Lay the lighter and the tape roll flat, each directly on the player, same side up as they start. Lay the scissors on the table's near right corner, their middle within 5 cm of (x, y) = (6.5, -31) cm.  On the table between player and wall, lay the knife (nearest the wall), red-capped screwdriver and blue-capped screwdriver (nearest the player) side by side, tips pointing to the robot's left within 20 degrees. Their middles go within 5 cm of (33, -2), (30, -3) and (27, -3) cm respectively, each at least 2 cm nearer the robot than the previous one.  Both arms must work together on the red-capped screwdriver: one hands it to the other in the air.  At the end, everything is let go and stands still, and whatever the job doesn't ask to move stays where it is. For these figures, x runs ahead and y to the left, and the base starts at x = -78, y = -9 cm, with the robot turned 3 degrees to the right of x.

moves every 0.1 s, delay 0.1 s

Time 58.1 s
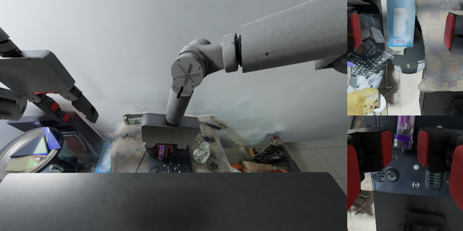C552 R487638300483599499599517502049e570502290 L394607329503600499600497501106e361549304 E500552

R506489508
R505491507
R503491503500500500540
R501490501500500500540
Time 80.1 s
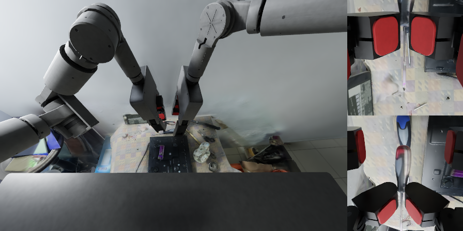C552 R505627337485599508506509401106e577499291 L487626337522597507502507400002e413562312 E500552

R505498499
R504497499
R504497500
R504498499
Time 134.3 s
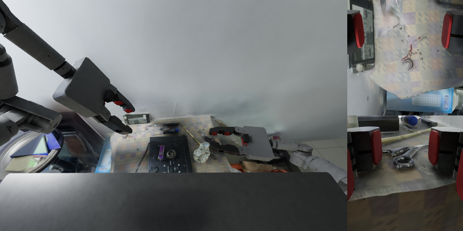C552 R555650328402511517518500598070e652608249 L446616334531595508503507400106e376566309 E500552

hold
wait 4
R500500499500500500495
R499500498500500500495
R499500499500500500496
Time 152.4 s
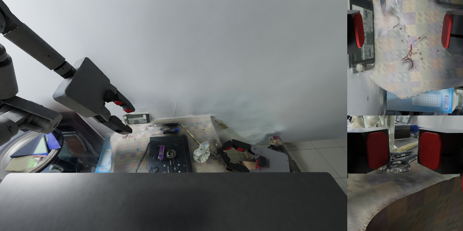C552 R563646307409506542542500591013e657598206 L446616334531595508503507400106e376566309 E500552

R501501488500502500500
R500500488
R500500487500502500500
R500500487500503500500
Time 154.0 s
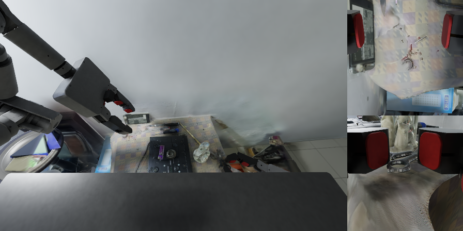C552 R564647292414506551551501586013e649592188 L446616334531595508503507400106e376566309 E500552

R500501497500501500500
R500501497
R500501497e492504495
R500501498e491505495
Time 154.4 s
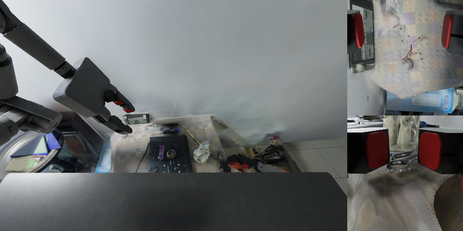C552 R564647290414506551551500586013e648592187 L446616334531595508503507400106e376566309 E500552

R499501498
R500500498
R500500498501501500500
R500501499
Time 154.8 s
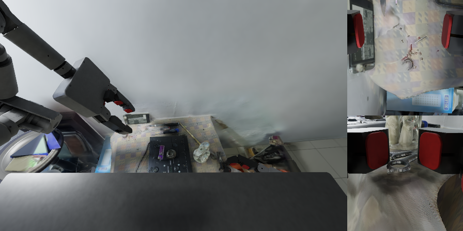C552 R564648290415506552552500585013e646593185 L446616334531595508503507400106e376566309 E500552

R500502499
R500502499
R500501498
R500501498e493503496
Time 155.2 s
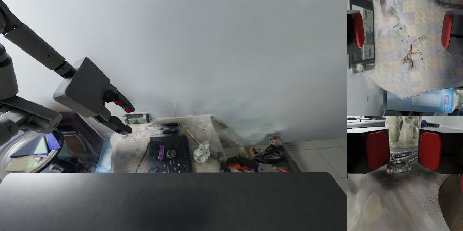C552 R564648289415506552552500585013e645593185 L446616334531595508503507400106e376566309 E500552

R500502499e492504496
R499502499
hold
hold
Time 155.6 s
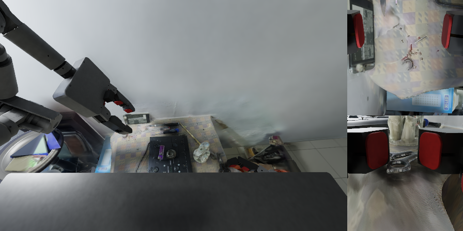C552 R564649288415506552552500585013e643594184 L446616334531595508503507400106e376566309 E500552

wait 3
R500501501499501500500
R501502502
R500500502
R500501502
R501502502
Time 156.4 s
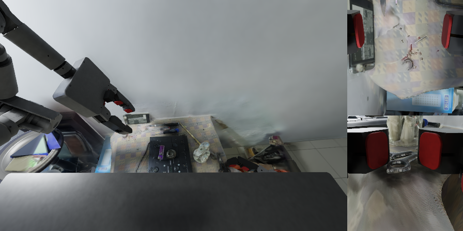C552 R564649289415506552553500585013e643595184 L446616334531595508503507400106e376566309 E500552

R501502502
R500501502
Re495502497
R500501501e495502497
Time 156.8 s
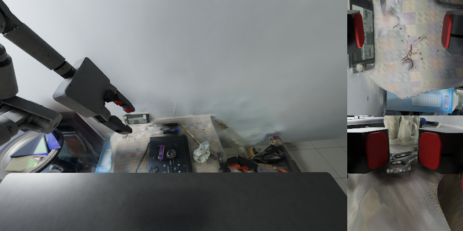C552 R564650290415506553553500585013e643595185 L446616334531595508503507400106e376566309 E500552

R500502501
R500502501
R500502501
hold
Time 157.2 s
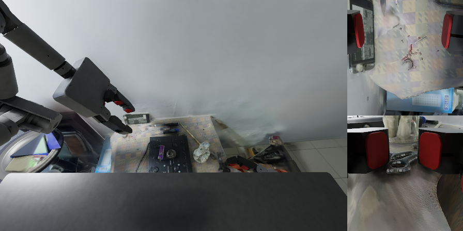C552 R564651290415506553553500585013e642597185 L446616334531595508503507400106e376566309 E500552

R500501501
R500502500
R500502500499501500540
R500501500499501500540
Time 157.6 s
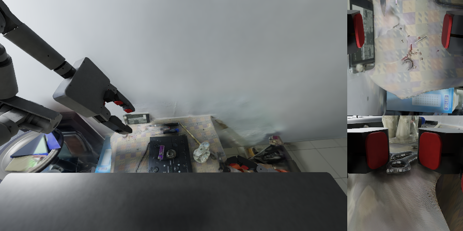C552 R564651291416506553553501585026e642597185 L446616334531595508503507400106e376566309 E500552

R501501500500500499535
R500500500500500499516
R500500500500500500506
hold
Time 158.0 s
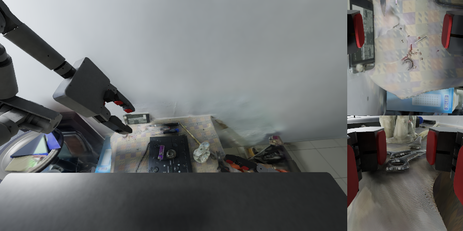C552 R565651291416506554554501584061e642597185 L446616334531595508503507400106e376566309 E500552

hold
hold
hold
hold
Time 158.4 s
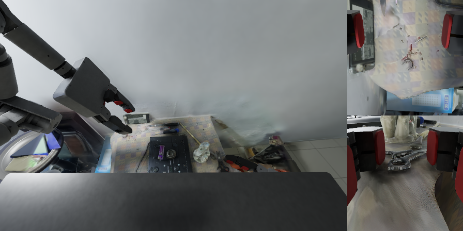C552 R564651291416506554554501584063e642596185 L446616334531595508503507400106e376566309 E500552

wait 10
R501494500
R501488500501499500500
R501490500
R503491499500500500525
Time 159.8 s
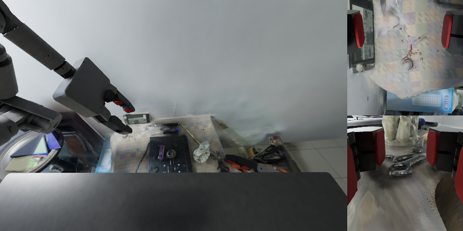C552 R564649291415506553553500585063e643595184 L446616334531595508503507400106e376566309 E500552

R504489497500500500525
R505487496500500500505
R505487497
R505487497
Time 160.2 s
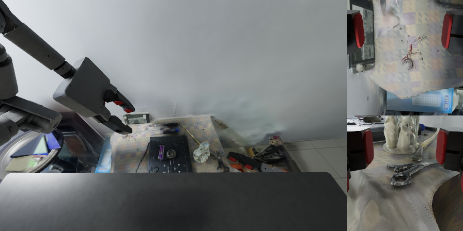C552 R566644289415506553553499585086e644591182 L446616334531595508503507400106e376566309 E500552

R504491498
R505492497499500500525
R507490495499500500527
R508489495500500500505
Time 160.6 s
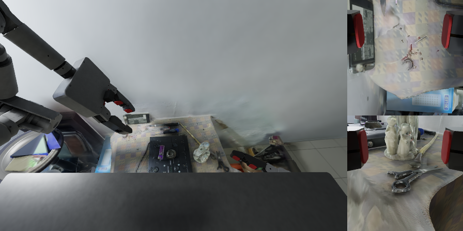C552 R568639288415507553553500585106e645588180 L446616334531595508503507400106e376566309 E500552

R508490495
R508490495
R508489495
R508489495
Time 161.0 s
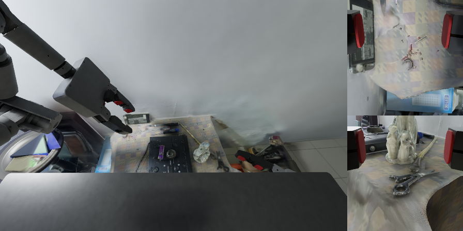C552 R572635286415507553553499585106e646584179 L446616334531595508503507400106e376566309 E500552

R504494497
R501498499
hold
hold
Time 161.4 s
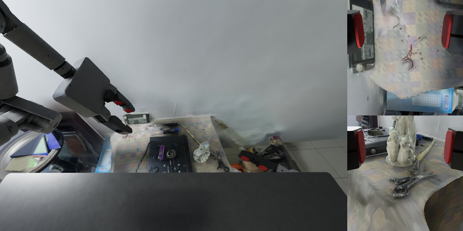C552 R573634285415507553553499585106e647582178 L446616334531595508503507400106e376566309 E500552

hold
hold
hold
hold
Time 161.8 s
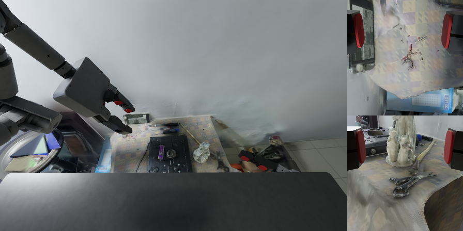C552 R573634285415507553553499585106e647582178 L446616334531595508503507400106e376566309 E500552

hold
hold
hold
hold
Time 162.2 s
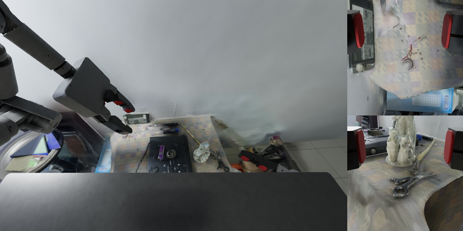C552 R573634285415507553553499585106e647582178 L446616334531595508503507400106e376566309 E500552

hold
hold
hold
hold
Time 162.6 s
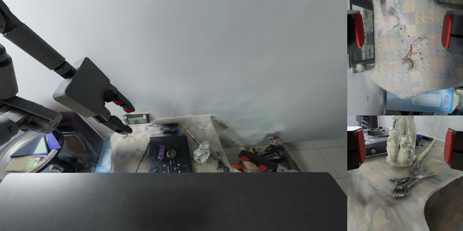C552 R573634285415507553553499585106e647582178 L446616334531595508503507400106e376566309 E500552

done
